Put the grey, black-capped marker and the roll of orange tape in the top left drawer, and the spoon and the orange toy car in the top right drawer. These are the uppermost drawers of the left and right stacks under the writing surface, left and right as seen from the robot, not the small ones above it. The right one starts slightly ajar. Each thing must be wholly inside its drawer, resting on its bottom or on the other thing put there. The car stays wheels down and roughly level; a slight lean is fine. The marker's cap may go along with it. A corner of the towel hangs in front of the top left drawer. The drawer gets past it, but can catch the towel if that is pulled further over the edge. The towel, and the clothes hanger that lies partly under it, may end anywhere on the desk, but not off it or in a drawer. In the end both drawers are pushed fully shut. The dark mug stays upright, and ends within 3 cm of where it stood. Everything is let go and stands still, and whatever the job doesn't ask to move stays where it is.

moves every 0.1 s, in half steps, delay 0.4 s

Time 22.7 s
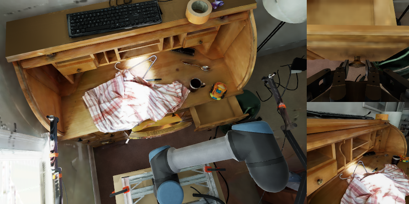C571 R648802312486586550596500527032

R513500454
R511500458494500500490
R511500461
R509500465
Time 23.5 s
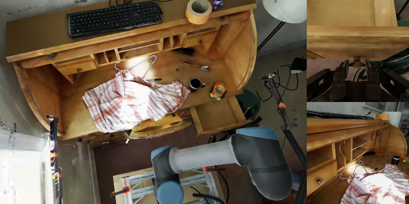C571 R651802302487587548596500527032

R507500478497500500490
R505500482
R505500482
R504500483
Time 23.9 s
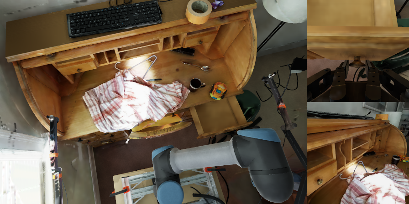C571 R652802299487587547596500527032

R504500483
R505500485
R505500485
R504500486497500500490
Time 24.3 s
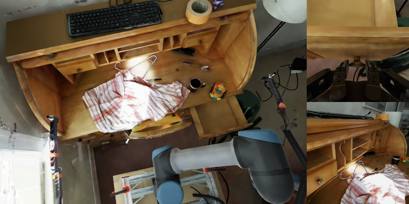C571 R652802297487587547596500527032

R504500486
R504500486
R504500486
R504500486
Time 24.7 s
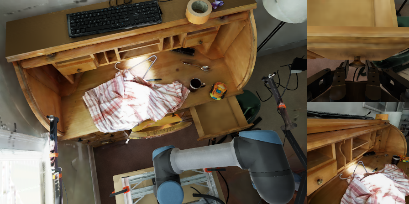C571 R653802296487587547596500527032

R504500486
R504500486
R504500486
R504500486497502500490
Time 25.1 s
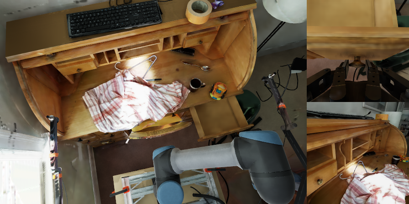C571 R653802295487588546596500527032

R503500489
R502500490
R503500492
R502500493
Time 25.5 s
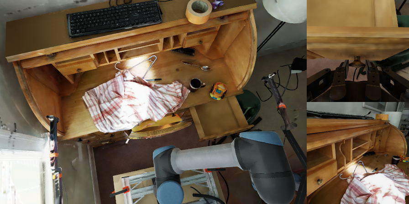C571 R653802294487588546596500527032

R502500493
R502500493
R503500495
R503500495
R502500496
R502500496
R502500496
R502500496
R502500496
R502500496
R502500496499500499520
R502500496499500499520
R502500496499500499520
R502500496499500499520
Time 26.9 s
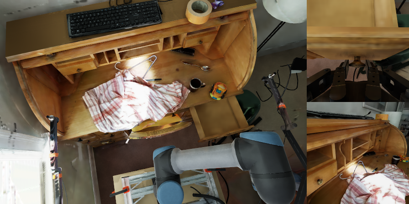C571 R653802293487588546596500527032

R502500496499500499520
R502498496500500500507
R503498497
hold
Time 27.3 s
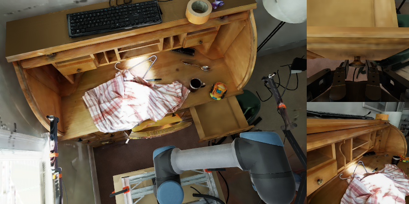C571 R653802293487588546596500527038

hold
hold
hold
hold
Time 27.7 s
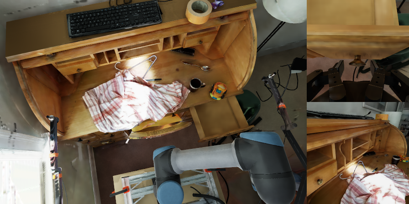C571 R653802293488588545596500527052

hold
R503488495
R503480489
R505470482
R504464478
R504462475
R503470479
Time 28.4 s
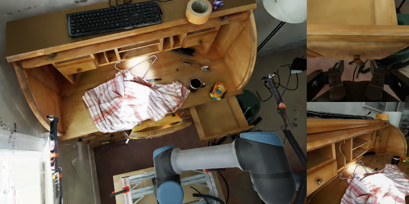C571 R654801292487588546596500527052

R494470481499502499494
R487470485499504496494
R480468486499506493494
R475464487498508491490
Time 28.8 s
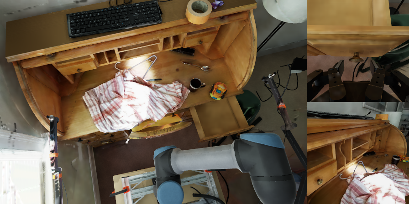C571 R655797290488588546596500527052

R474464489499508490500
R472462487499508490500
R471462488499508490500
R475468490499508493500
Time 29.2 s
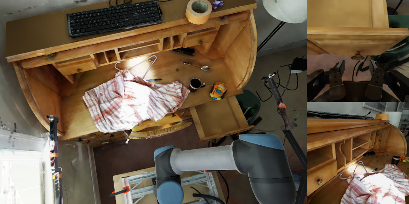C571 R654793288490588546597498525047

R475468496498510494500
R474470504496510496500
R473468508496512496500
R469468514496512496500
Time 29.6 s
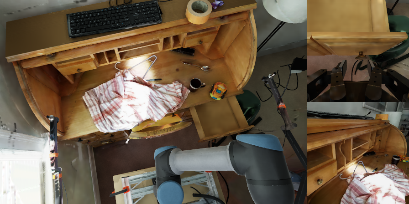C571 R651789287495589546597494522042

R469468517496514498500
R468466518496514498500
R468466518496514498500
R474474515496512498500
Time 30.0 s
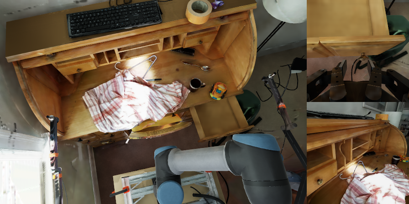C571 R648785287499589545598492518042

R473476518496512498500
R475478523494512500500
R473476527494512502500
R471476531494514502500
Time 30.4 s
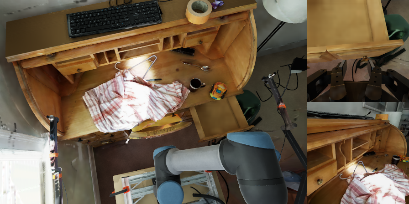C571 R646781289502590544599491513042

R471476531494514502500
R471476534494516502500
R471474534494516502500
R471474534493516504500
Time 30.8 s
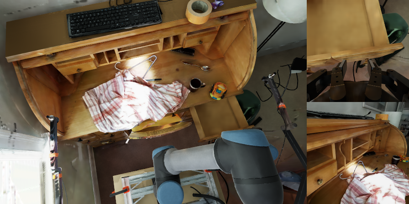C571 R643778291505590542599491508042

R477480526494512502500
R477482526494512502500
R474482525494512502500
R474480528494514502500
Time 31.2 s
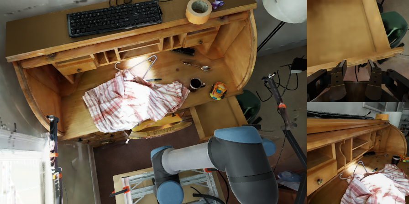C571 R640774295506592540600492502042

R471478531493514504500
R470478532493514504500
R470476532493516504500
R471476534493516504500
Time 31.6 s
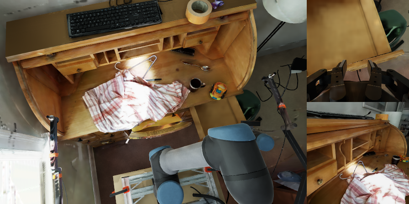C571 R638771298508592537600493497042

R471474534494516502500
R479480527496512504500
R479482527497512503490
R479482527496512504490
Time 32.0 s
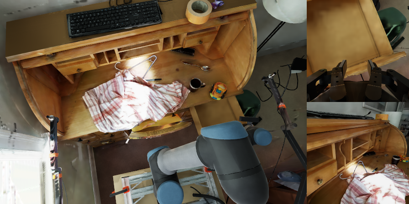C571 R634768302509594534599494490042

R476480530494514502490
R475478533494514502490
R474478534494516502495
R472478535494516502500
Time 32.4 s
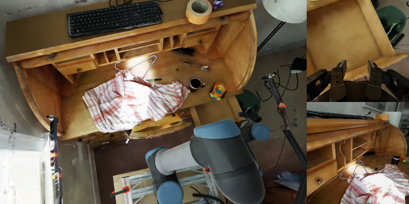C571 R632765306509594532599496485042

R472478535494516502500
R472478535494516502500
R472478535494516502500
R472478535493516504500
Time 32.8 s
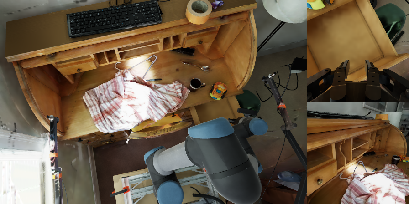C571 R629763309510595530598496480032

R471480537494516505500
R472480538494516505500
R472480538496516504500
R472482538494516502500
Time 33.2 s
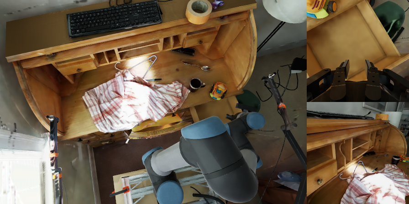C571 R626760313511596526596497473032

R472482538494516502500
R472482535494516502500
R471482537494516502500
R471484537496516504500
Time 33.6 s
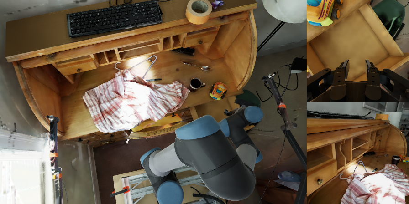C571 R623757318510597524594498466032

R472484538496516504500
R472484538496516504500
R471484539496516504500
R471484539494516502500
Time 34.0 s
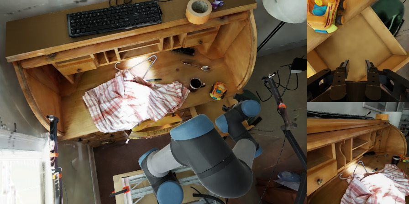C571 R620755322511597521592498460032

R471484539494516502500
R472486538494516502500
R472488538496516504500
R472490538496516504500
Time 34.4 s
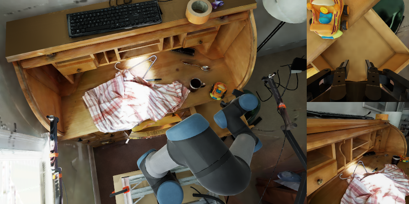C571 R617753326510598518589499454032

R471492539496516504500
R471494539494516505500
R471494539494516505500
R471496539494516505500
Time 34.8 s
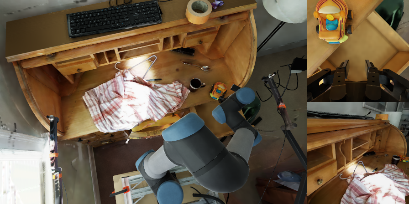C571 R614751331510598516585499448032

R471496539494516505500
R469496538496516504500
R469498538496516504500
R471500539496516504500
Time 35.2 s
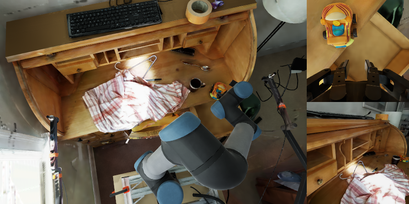C571 R610749336510599513582500442032

R469500541496516504500
R469500541494516505500
R469500541494516505500
R469502541494516505500
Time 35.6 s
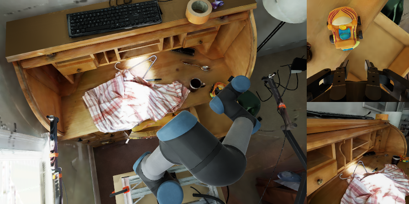C571 R607748340509599511578500437032

R469502541496516504500
R469502541496516504500
R477504531496512504500
R477504531496512504500
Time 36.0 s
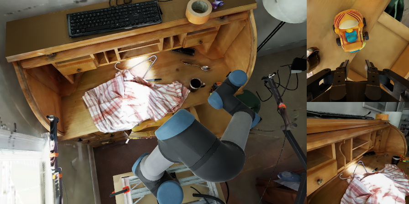C571 R604746345508599509573501432032

R477504531496512504500
R474504534496514504500
R471504537496516504500
R471504539496516504500
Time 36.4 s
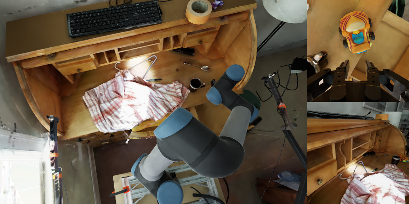C571 R601746350507599507569501427032

R469504541496516504500
R469504541496516504500
R469504541496516504500
R475504533496512504500
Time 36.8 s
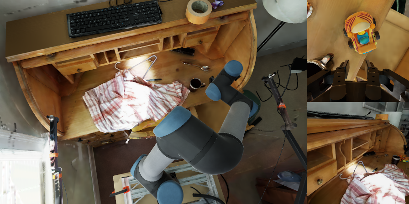C571 R599745353506600506565501424032

R475506533496512504500
R477506534496514504500
R475506535496514504500
R474506540496516504500
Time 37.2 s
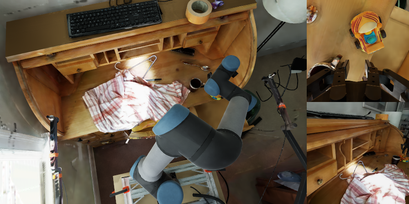C571 R595744359504600504559501419032

R472506541494516505500
R471506542494518505500
R471506542494518505500
R474506537497514505500
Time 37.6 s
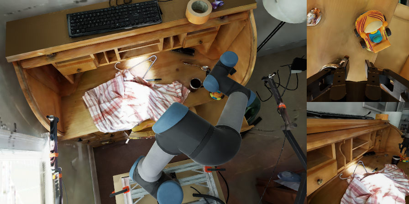C571 R593744363503600503555501416032

R477508537497516505500
R478508538497516505500
R478510541495518507500
R478510544495518507500
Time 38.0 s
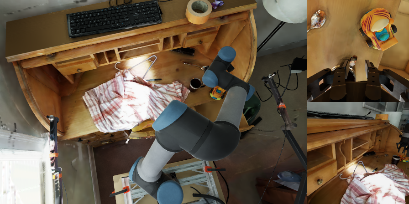C571 R590743368501600501548500412032

R476510545495518507500
R476512545497518508500
R479512540495516507500
R481512541497518508500
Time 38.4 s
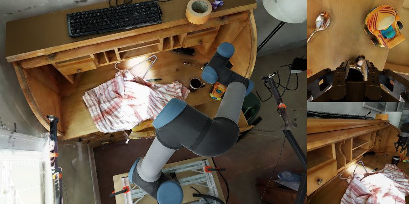C571 R587743372499600500542500409032

R483514542497518508500
R483516544497520508500
R485516546495520510500
R484518549495522510500
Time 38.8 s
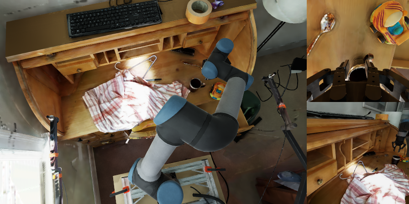C571 R585743377497600499536501407032

R486516545495520510500
R488518543497520511500
R490520543497520511500
R492522545497520511500
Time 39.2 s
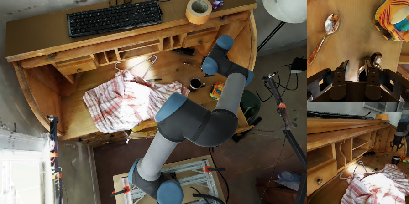C571 R584744383493600499528501404032

R493524546498522513500
R494524548498522513500
R495522539498518510500
R499524538498518510500
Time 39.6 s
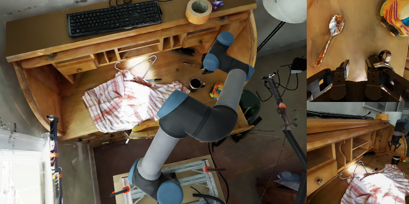C571 R583744388489599498520501402032

R502526538497518511500
R503528540498520513500
R508530542498522513500
R509530540499522514500
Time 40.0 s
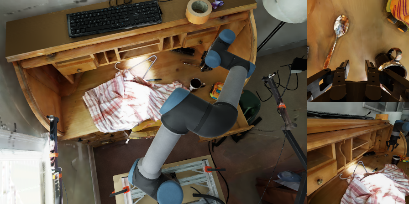C571 R583746394484599499511501401032

R508528533499518511500
R508528530499518511500
R510528526498516510500
R511528525498516510500
